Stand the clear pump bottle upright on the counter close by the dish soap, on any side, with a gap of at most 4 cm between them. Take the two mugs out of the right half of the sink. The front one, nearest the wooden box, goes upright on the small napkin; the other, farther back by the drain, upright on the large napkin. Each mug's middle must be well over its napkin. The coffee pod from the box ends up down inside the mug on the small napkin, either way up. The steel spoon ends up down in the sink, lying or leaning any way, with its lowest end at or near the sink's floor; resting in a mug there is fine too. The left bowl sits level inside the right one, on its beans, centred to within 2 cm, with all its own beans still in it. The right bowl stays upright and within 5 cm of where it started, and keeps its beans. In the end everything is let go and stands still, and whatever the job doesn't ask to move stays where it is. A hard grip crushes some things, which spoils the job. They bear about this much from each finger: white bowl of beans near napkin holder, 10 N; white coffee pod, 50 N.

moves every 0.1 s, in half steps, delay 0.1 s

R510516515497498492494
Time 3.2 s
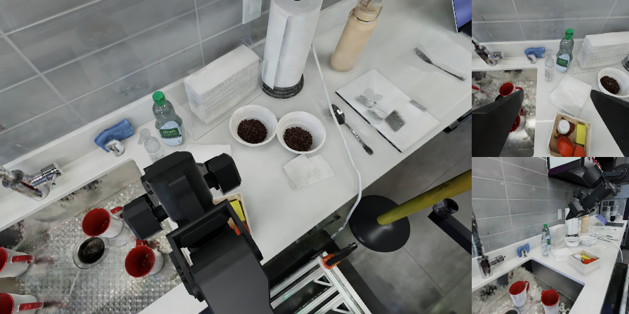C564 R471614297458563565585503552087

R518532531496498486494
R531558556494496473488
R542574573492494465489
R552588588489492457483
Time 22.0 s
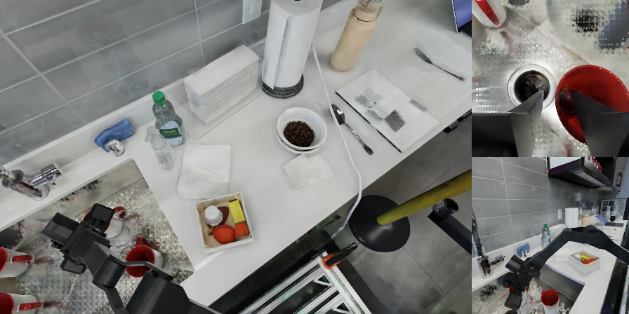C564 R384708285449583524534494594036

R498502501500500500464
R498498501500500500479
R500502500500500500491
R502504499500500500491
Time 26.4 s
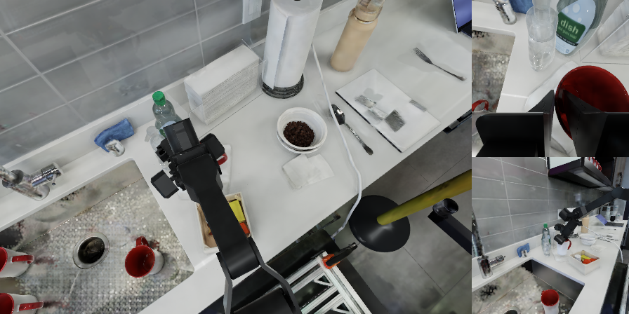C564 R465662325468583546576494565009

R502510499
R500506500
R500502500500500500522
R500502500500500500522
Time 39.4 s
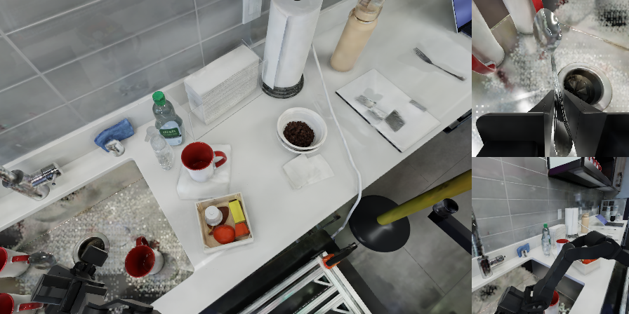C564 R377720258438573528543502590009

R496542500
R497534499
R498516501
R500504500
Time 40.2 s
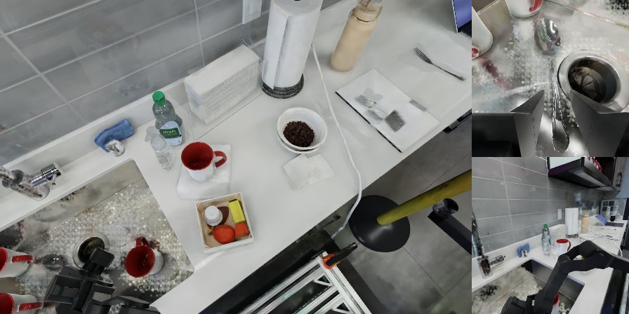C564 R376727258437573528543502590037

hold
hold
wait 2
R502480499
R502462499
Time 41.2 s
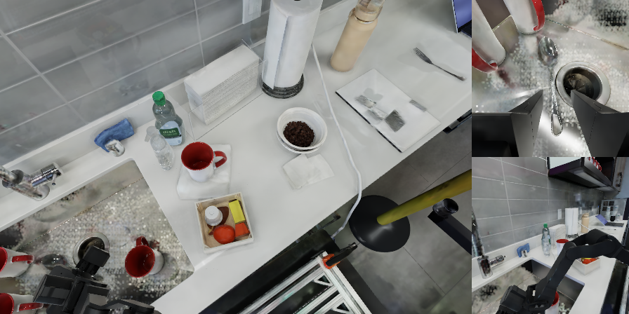C564 R380710258439574528544502590035

R621448492483520463500
R622454490487518468500
R621454492487516473500
R618454488486516471500
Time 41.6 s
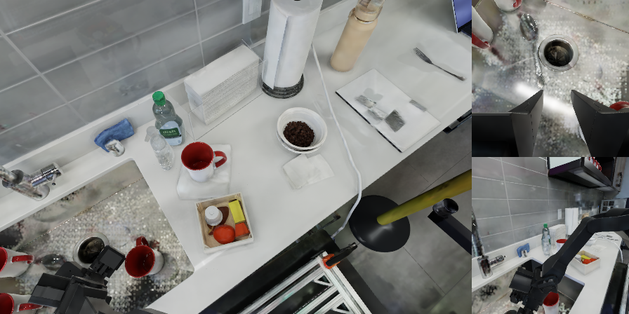C564 R405700256463589527556499583035

R601458490488516474500
R584466491490514478500
R556478495495508484500
R537486498495504489500
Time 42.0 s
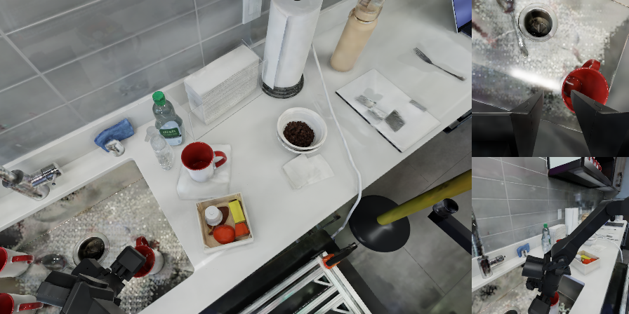C564 R422693255480595523563495577035

R516494499
R504496500
hold
hold
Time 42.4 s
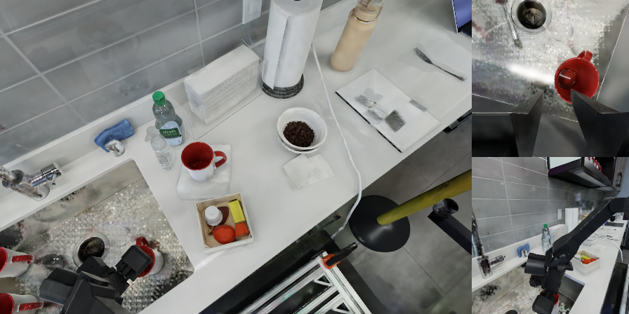C564 R424692255482596522564494577035

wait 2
R497516502
R495532508
R493554512
R491568515
R493562514
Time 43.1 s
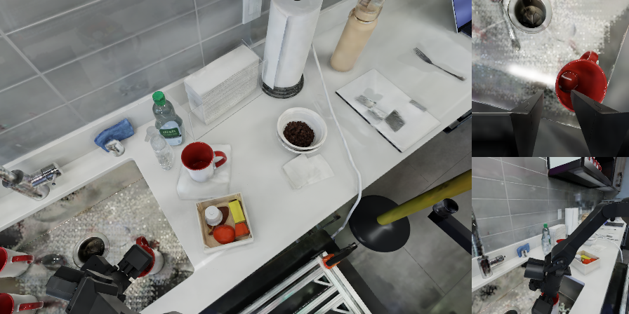C564 R423701257482596522564494577035

R493548512
R497534509
R495528508
R498514504500502500465
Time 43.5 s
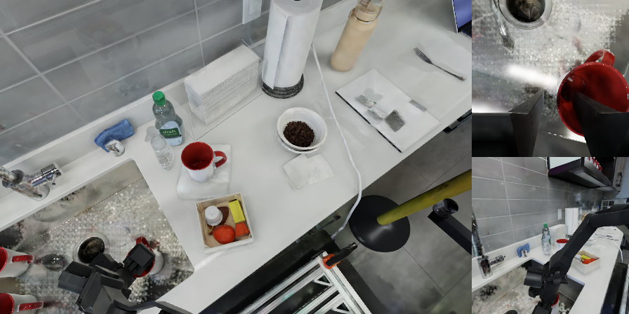C564 R422709258482596522564494577035

R498506501500502500465
R500502500500500500481
R500502500500500500494
R502502499500500500494
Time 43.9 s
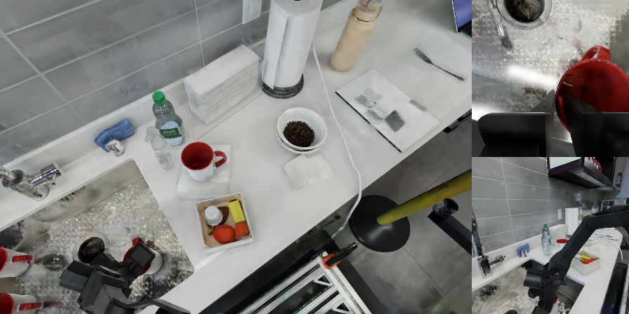C564 R422709259482596522564494577007

R502502499500500500494
R503504501
hold
hold
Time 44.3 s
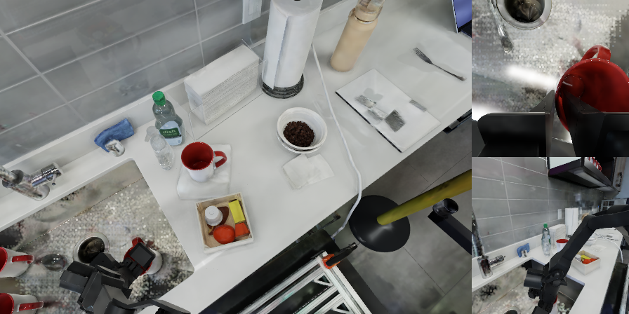C564 R422710259482596523564494577007

hold
R500478500
R502454499
R510416501
R515388505
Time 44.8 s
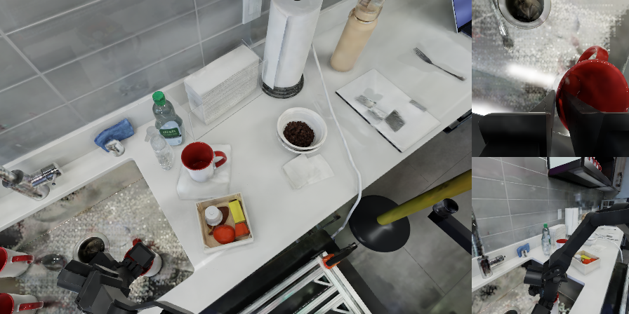C564 R423702258483596521564495577007

R540374515501508502494
R559374517501514502494
R575378521500516500494
R579380523500516500494
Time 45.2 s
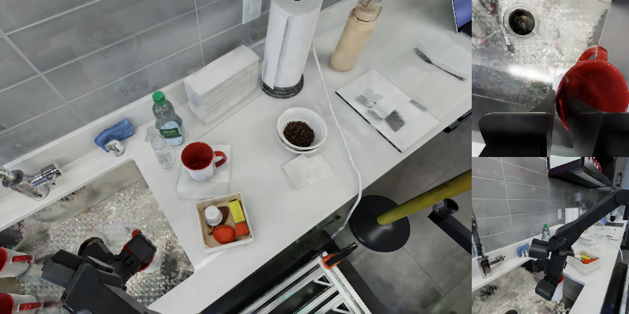C564 R433678261484596523569495572007

R582380524501516502494
R583384525501516502494
R590392530503516501494
R595396537503516501494
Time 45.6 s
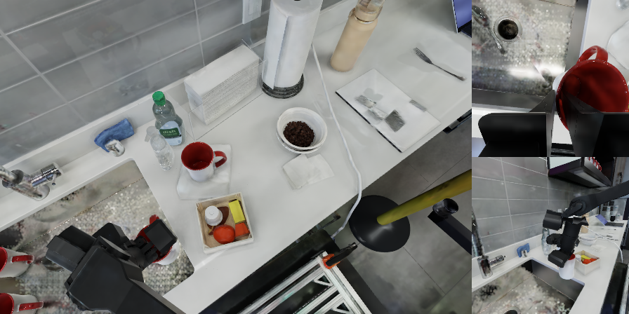C564 R450655267486596524577495563007

R605408545503520501494
R608418550500524500494
R616434559500530500494
R618444562503536501494
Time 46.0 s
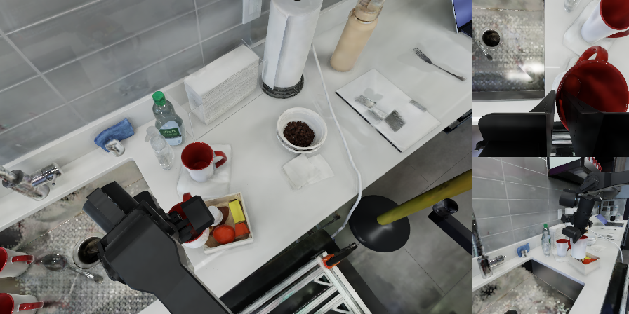C564 R472638278491596526587495550007

R620462565503536501494
R619474571502536499494
R621488577502538499494
R617500579502538499494
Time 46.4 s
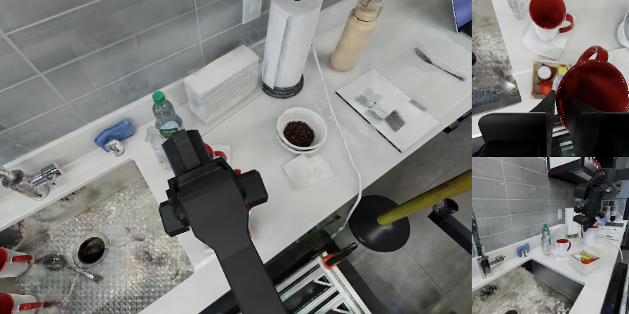C564 R497633292499596528597494526007

R616514580503534501494
R612524582502530499494
R607538586502526499494
R602548584502524499494
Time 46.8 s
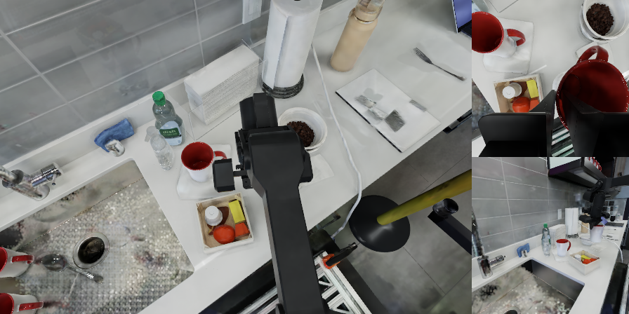C564 R521639308505596527600494503007

R597556585502522499494
R592562584502520499494
R579560575503518501494
R565554565503516501494
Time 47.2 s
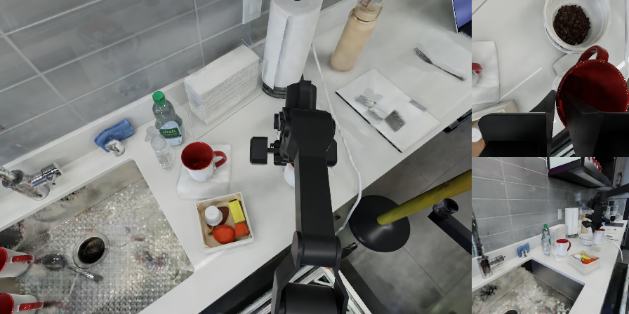C564 R539653324509596526599494488007

R544536546502510499494
R528520529502506499494
R511504514
R506498506
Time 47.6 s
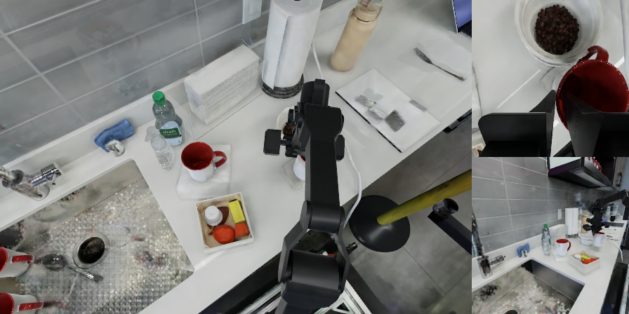C564 R546659331510596526599494484007

R500496500
R498494501
R498494501
R498494501
R501496502
hold
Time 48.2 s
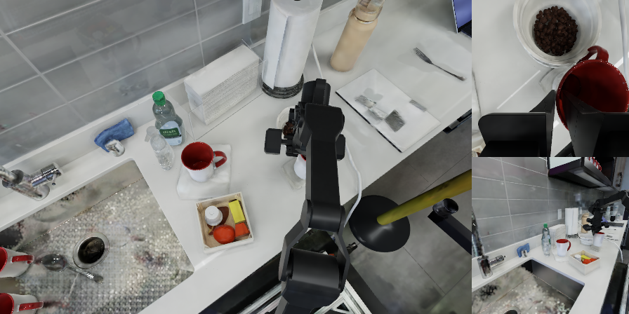C564 R546659331510596526599494484007

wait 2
R503502501500510500494
R508502502500520500494
R509506503501534502494
R511508502501544502494
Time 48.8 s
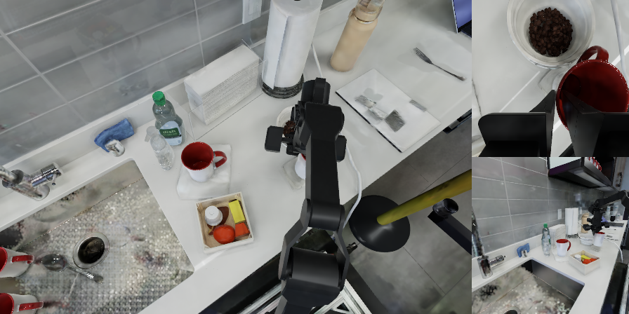C564 R547659331513596525596494472007

R508520502500530500494
R506530501498512501494
R503532501
R501526502
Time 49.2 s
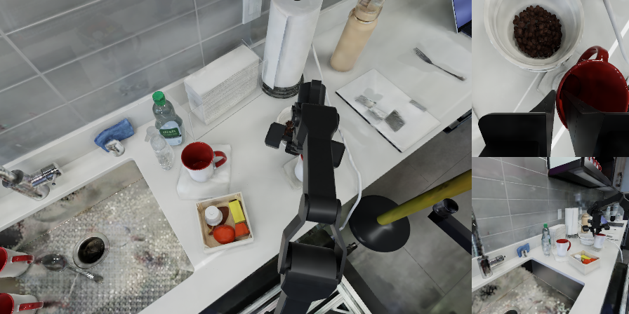C564 R549664331516596523591495458007

R503512501
R502506499
R500502500500500500524
R500500500500500500524
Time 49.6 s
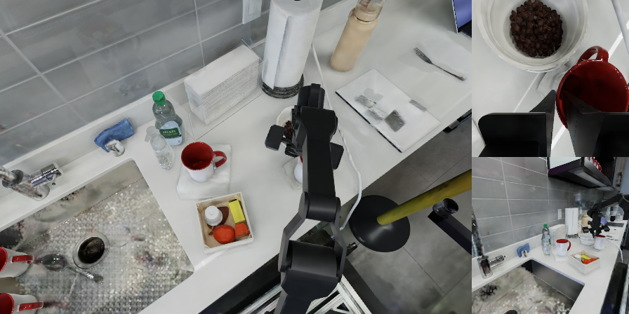C564 R549665331516596523591495458009

R502500499500500500521
hold
R499504498
hold
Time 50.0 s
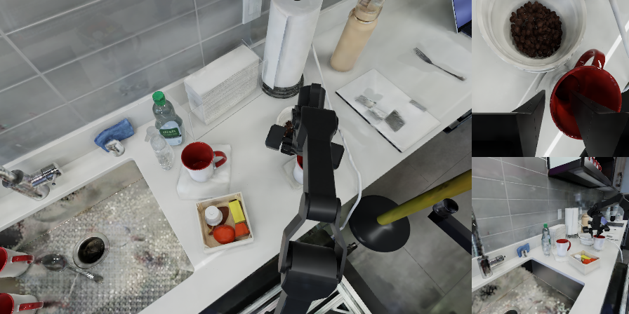C564 R549665331516596523591495458030

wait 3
R496482493
R492462491
R472442478499490498500
R454438465497478499500
R428464451493452500507
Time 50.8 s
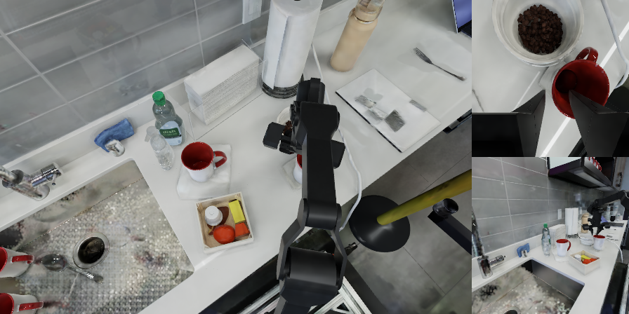C564 R544655327515596523593494465030

R409496444488432500507
R394516435486424500509
R387514432487426499500
R384514430487428499508
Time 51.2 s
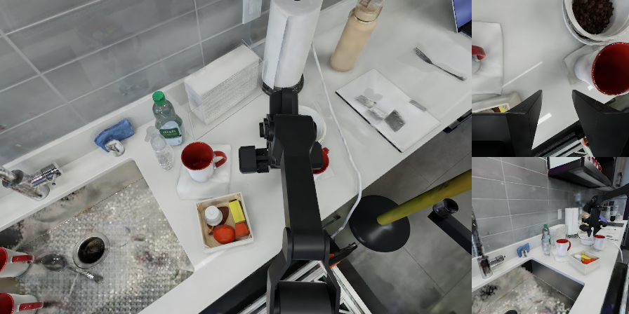C564 R523656315504598519599493513042

R384512430488428500505
R385512429488426500507
R385512429488424500500
R402510440490434499500
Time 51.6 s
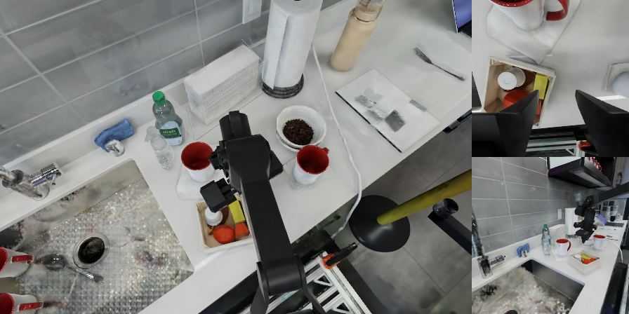C564 R498658300496599511579497561050

R416508447490444499500
R445504466493464500500
R464502478496476500500
R485500491498490501500
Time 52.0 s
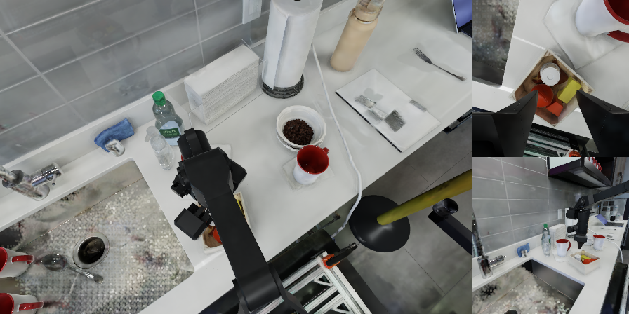C564 R486659292494600504559501581050

R496500498
hold
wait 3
R498520501
R497538502
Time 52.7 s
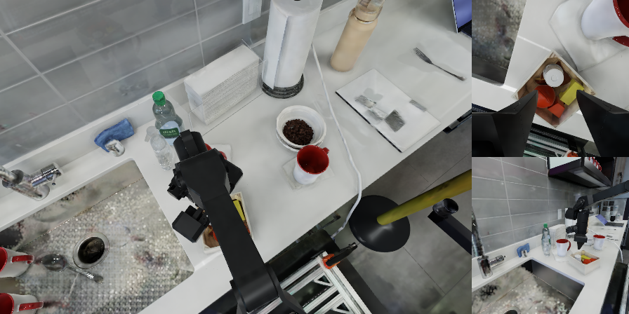C564 R485660292493600503557501582050

R498558501
R497564502
R498556501
R498540501
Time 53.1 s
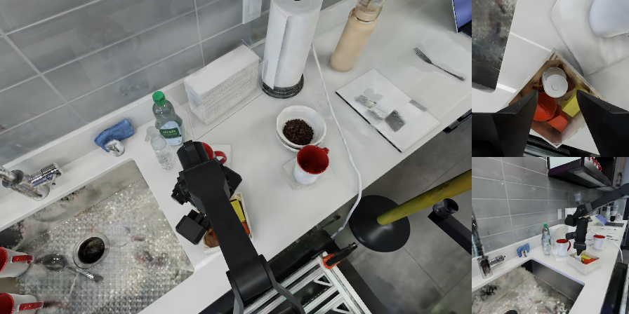C564 R484672292493600503557501582050

R500528500
R498526501
R500514500
R500506500
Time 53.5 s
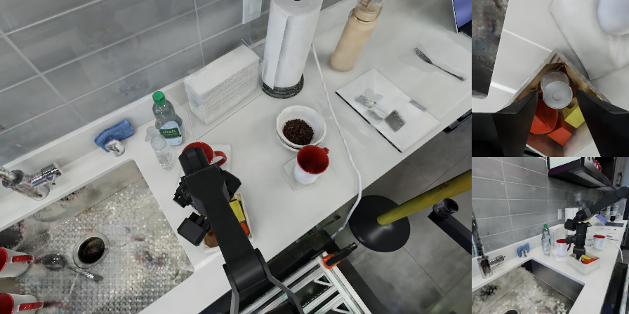C564 R484676292493600503557501582050

R501502502500500500476
R502502499500500500476
R502502499500500500489
hold
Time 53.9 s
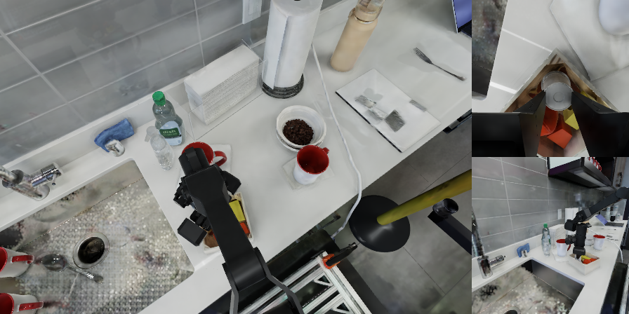C564 R484676292493600503557501582029

hold
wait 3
R502480499
R502458499
R502426503
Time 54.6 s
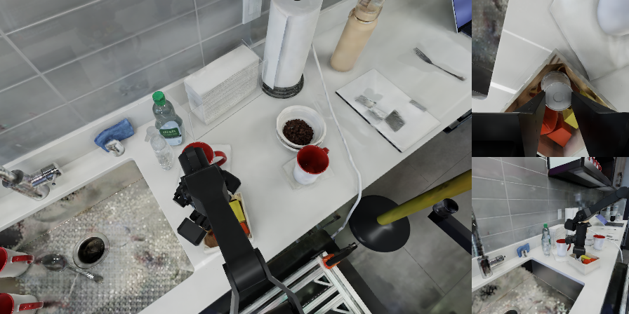C564 R484673292493600503557501582029

R508408505
R548420524504516500500
R587442539506532498500
R610460553506540498500
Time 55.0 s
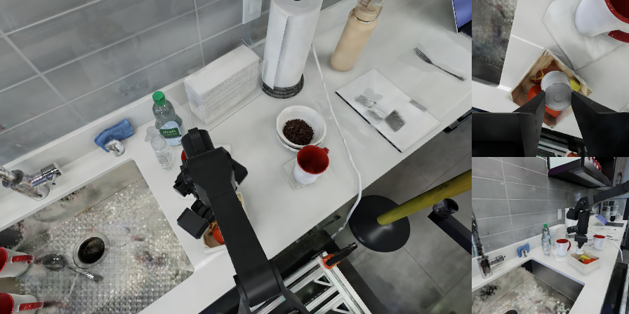C564 R493658296494600505565500576029

R614466555506540498500
R617468556507536500500
R618466555506532498500
R617466556506532498500
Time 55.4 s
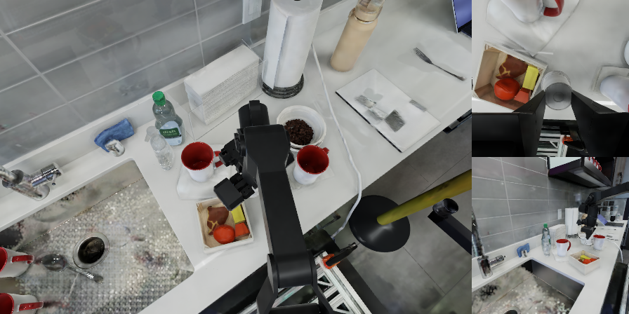C564 R517652308496599511583497556029

R615466557508534497500
R615474557509536499500
R618478557507538500500
R602486548507532500500
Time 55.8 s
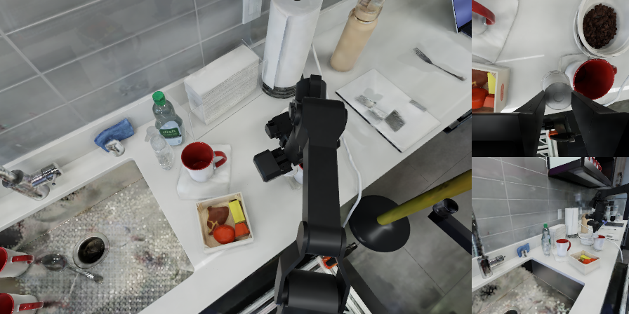C564 R541647320501599516594494534029

R584492541506526498500
R554496529504518500500
R538498518502512499500
R515498509
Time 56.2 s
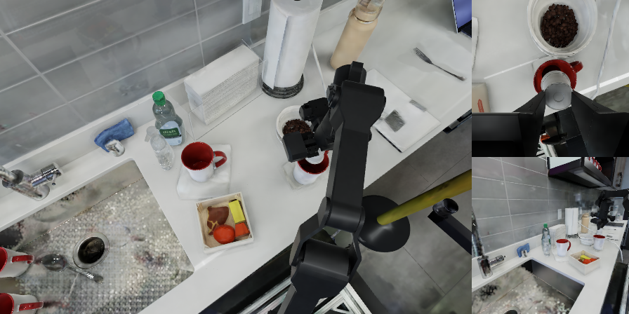C564 R554646326503598518598493520029

R503498505
hold
hold
hold
